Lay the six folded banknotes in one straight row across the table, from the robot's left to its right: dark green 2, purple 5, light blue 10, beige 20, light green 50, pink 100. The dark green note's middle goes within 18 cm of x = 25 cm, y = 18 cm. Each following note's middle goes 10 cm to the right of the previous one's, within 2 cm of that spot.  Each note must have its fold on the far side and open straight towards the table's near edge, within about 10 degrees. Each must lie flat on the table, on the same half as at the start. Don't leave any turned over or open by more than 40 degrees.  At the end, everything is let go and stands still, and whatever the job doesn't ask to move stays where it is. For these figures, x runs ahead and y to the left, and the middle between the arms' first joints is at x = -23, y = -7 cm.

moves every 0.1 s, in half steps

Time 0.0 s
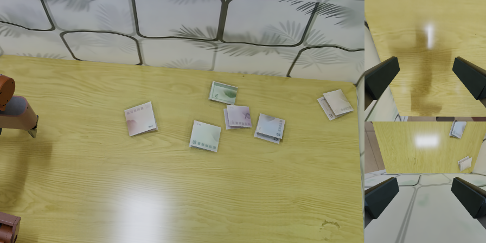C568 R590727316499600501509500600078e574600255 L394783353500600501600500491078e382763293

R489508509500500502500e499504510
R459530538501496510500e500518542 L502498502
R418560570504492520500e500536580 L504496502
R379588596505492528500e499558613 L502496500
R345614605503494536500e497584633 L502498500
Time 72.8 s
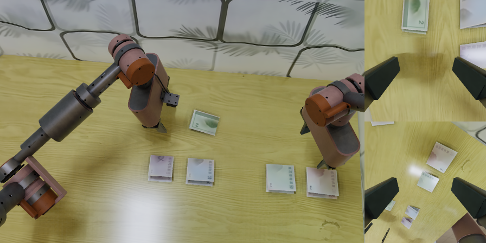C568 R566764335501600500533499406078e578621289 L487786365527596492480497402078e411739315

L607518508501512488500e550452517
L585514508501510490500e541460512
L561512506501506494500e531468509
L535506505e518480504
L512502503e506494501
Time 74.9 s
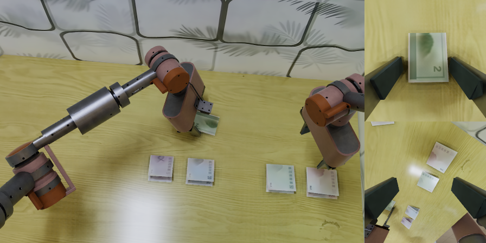C568 R566764335501600500533499406078e578621289 L506799366533594491472501404067e419730319

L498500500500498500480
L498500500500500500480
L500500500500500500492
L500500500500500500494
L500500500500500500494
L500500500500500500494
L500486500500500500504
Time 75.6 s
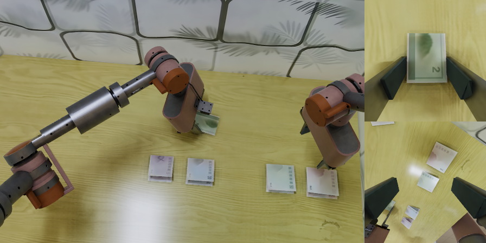C568 R566764335501600500533499406078e578621289 L506799366533594491473500404054e419729320

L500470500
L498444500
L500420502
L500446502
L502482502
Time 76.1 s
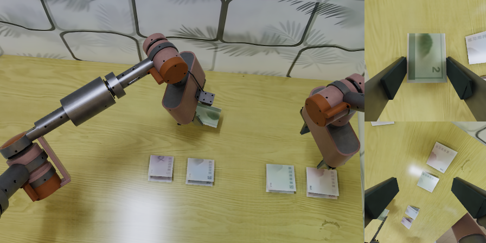C568 R566764335501600500533499406078e578621289 L507786366534594491473501404054e417725322

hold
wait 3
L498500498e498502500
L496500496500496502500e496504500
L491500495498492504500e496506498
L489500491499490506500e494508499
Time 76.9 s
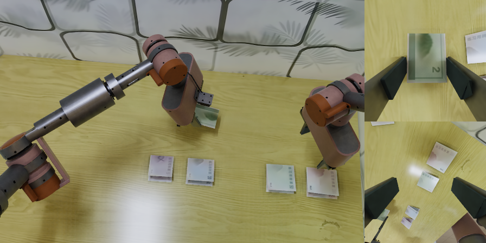C568 R566764335501600500533499406078e578621289 L505787365532594492477499403054e417726322

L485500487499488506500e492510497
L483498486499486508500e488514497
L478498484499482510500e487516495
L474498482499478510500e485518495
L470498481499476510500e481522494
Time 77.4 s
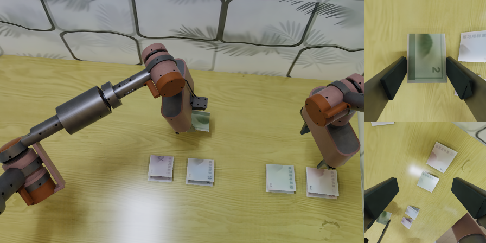C568 R566764335501600500533499406078e578621289 L500786361525597495495496400054e414730321

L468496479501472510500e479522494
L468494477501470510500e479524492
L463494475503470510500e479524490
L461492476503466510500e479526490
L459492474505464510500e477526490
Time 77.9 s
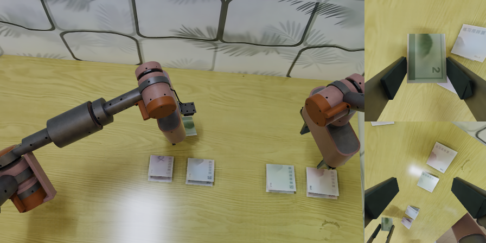C568 R566764335501600500533499406078e578621289 L490784356516599503527498404054e408736318

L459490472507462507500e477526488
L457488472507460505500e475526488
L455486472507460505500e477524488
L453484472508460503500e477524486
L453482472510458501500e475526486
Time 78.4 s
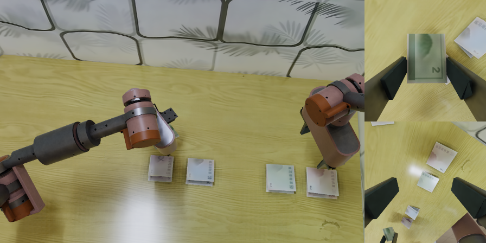C568 R566764335501600500533499406078e578621289 L479780349508599514562506422054e403742315

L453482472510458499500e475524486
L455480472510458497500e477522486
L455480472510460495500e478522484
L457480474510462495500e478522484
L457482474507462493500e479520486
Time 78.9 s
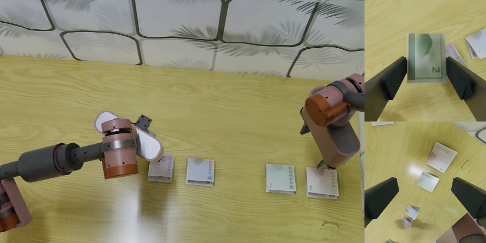C568 R566764335501600500533499406078e578621289 L468775342504597525588508453054e397748312

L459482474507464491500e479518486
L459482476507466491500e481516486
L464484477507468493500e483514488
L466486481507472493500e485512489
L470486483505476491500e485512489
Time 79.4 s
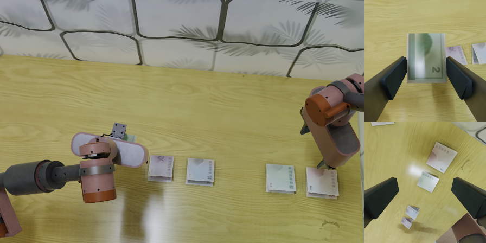C568 R566764335501600500533499406078e578621289 L458771337503595532598504482054e393751309

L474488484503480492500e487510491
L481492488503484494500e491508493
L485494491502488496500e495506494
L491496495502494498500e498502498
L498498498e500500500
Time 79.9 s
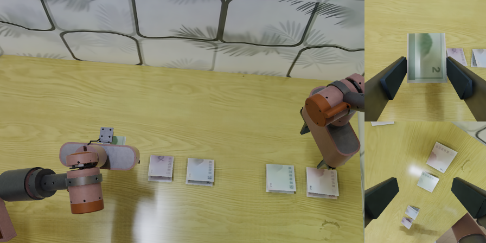C568 R566764335501600500533499406078e578621289 L454769335503594534600500493054e391753307

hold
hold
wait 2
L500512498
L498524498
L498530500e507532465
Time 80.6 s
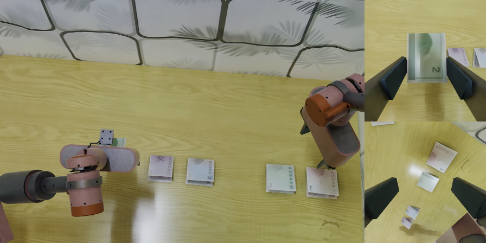C568 R566764335501600500533499406078e578621289 L454772334503594535600500492054e389754306

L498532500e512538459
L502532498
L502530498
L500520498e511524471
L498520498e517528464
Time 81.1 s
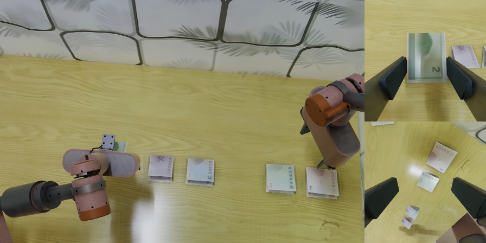C568 R566764335501600500533499406078e578621289 L454778334503594535600500492054e390761298

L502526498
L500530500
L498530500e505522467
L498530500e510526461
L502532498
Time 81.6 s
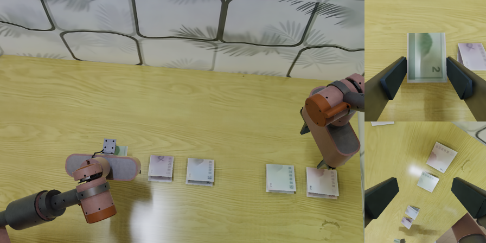C568 R566764335501600500533499406078e578621289 L454786334503594535600500492054e391767290

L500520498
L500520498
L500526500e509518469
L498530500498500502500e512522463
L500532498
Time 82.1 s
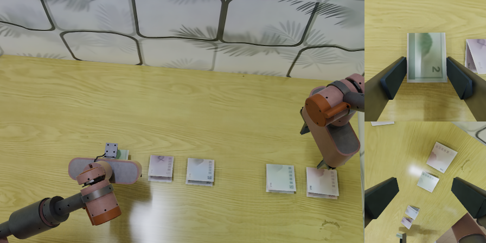C568 R566764335501600500533499406078e578621289 L454792334502594534600501492054e391770284

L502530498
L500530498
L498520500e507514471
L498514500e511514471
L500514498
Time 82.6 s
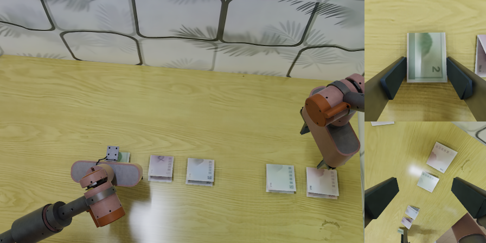C568 R566764335501600500533499406078e578621289 L454797334502594534600501492054e391773279

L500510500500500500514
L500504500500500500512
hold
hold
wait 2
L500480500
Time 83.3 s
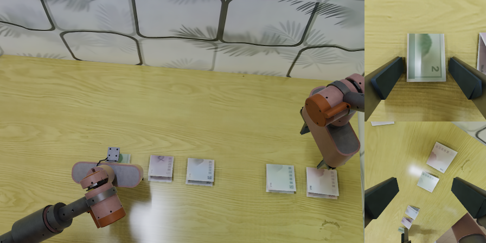C568 R566764335501600500533499406078e578621289 L454798334502594533600501492066e392773279

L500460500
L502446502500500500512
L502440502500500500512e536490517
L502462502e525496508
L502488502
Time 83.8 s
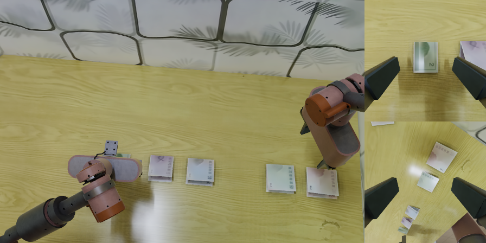C568 R566764335501600500533499406078e578621289 L454787334502594534600501492078e397771282

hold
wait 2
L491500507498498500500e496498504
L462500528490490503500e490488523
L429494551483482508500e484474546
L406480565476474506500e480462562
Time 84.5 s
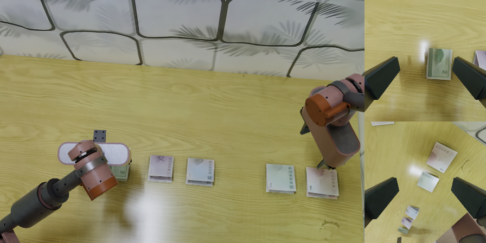C568 R566764335501600500533499406078e578621289 L444787340497597524600503501078e395768288

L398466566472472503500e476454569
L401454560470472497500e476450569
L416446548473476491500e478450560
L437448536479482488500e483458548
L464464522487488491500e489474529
